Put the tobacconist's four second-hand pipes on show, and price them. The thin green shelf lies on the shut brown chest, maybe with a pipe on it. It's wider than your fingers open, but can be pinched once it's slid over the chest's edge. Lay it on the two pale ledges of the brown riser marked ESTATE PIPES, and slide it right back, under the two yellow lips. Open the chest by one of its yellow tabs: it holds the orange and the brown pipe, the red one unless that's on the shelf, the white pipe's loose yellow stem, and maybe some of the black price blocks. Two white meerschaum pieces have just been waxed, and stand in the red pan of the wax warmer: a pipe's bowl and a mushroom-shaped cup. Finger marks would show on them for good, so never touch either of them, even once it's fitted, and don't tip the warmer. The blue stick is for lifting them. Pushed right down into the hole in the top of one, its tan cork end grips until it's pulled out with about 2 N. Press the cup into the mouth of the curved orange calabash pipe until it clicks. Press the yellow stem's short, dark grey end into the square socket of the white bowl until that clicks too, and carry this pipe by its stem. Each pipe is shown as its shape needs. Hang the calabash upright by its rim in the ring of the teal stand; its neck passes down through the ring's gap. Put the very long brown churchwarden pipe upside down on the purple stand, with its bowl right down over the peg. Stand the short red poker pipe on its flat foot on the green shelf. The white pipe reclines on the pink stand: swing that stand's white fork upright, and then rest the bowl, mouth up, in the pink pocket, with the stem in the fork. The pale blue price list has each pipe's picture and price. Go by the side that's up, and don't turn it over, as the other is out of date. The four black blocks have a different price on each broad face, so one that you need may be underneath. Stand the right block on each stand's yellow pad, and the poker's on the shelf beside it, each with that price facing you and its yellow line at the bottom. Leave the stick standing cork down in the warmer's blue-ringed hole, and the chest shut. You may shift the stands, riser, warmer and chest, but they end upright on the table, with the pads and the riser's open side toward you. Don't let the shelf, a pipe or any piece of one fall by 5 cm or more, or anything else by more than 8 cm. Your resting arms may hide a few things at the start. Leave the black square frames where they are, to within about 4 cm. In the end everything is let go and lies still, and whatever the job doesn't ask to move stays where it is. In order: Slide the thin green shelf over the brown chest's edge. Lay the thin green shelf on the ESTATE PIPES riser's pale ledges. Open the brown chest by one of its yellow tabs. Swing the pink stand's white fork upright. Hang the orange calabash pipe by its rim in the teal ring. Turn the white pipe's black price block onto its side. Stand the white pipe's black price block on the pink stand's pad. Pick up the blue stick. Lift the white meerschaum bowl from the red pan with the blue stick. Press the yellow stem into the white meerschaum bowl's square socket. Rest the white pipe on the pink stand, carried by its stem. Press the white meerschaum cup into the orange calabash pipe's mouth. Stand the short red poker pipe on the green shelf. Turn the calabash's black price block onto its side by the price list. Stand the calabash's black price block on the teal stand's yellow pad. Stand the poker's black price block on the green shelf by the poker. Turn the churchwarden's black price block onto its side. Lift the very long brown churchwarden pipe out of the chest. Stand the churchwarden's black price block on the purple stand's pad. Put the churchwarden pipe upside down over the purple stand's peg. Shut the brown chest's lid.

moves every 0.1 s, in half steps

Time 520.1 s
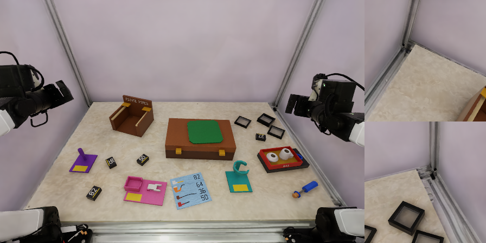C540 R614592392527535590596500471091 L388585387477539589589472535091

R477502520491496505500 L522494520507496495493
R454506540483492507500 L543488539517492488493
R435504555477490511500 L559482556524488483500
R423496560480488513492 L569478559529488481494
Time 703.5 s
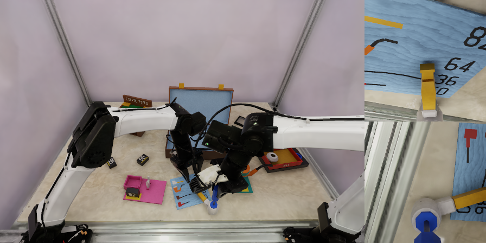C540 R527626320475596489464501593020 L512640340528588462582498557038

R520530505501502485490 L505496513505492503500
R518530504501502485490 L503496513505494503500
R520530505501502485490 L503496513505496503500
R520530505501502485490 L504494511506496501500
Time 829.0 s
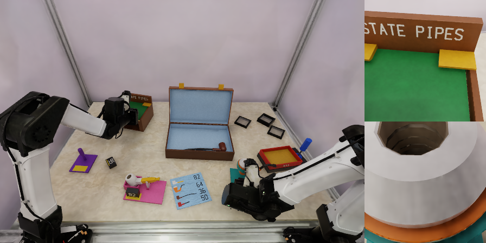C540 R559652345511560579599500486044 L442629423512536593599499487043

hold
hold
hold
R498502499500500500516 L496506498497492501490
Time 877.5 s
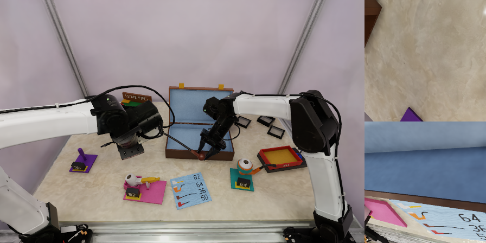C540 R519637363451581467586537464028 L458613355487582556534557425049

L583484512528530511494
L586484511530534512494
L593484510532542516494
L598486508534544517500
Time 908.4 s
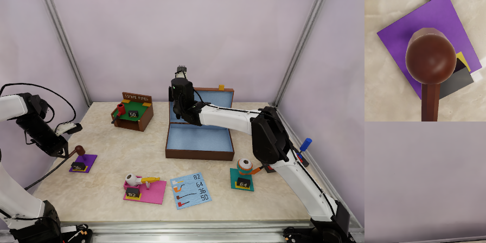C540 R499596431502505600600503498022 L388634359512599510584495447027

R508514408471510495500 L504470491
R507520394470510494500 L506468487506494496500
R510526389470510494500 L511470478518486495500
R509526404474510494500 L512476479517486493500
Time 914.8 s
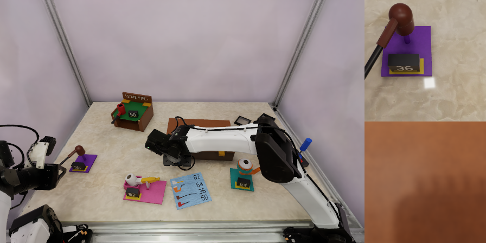C540 R497646367504583556600498496047 L402624336505570571600499493027

R527372444507502504500
R541360449506502505500
R556362454507504504500
R569376456504504500500
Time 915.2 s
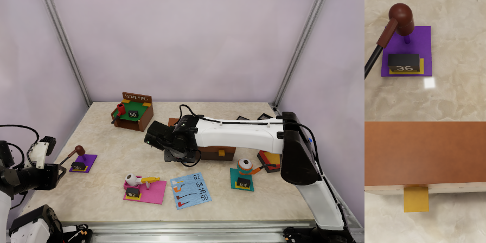C540 R499628360500582557600503496047 L402624336505570571600499493027

R577396453503502495500
R577406449502502492500
R562434459502502492500
R545456473504502493500
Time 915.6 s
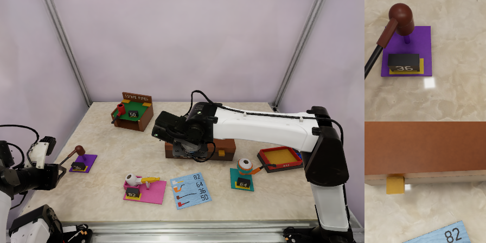C540 R506615354500582557600503495047 L402624336505570571600499493027

R531478486504502493500
R524490492504502493500
R521490493503500495500
R519490494
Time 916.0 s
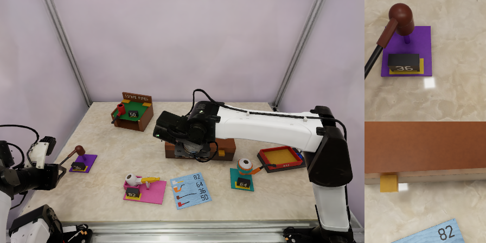C540 R508615354502582557600501495047 L402624336505570571600499493027

R516490495
R509484495
R505484498
R502492501
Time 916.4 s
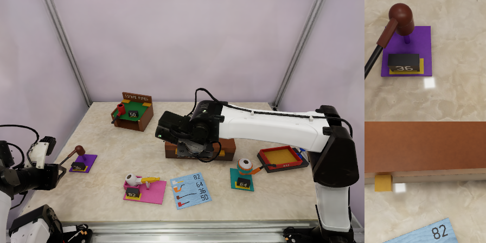C540 R510613353503581558600500495047 L402624336505570571600499493027

hold
R498506499
R498506499
R497506501
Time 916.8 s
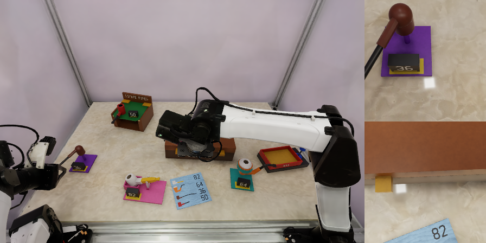C540 R510613353503581559600500495047 L402624336505570571600499493027

R498506499
R498506499
R497506501
R497506501
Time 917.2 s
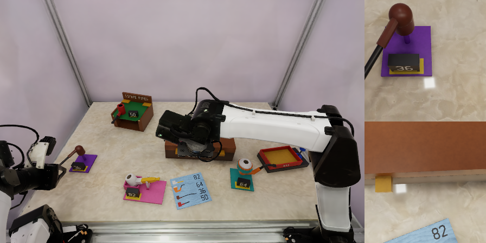C540 R510613353503581559600500495047 L402624336505570571600499493027

R498506499
R498506499
R498506499
R498504499
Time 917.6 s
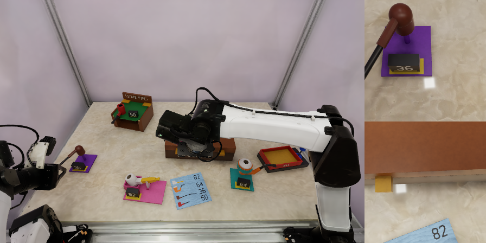C540 R510613353503581559600500495047 L402624336505570571600499493027

R498504499
R498506499
R497504501
R497504501
R500504500
R498504499
R498504499
R499504502
done
